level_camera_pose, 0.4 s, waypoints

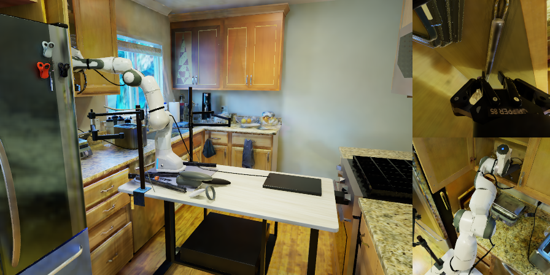R -1091 44 1875, -63 78 3, 47 40 -78, 38. Camera 578, 0 20 98, 100 0 0
R227511719437578503547540422038

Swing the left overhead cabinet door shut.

R244493707429571504528533410038
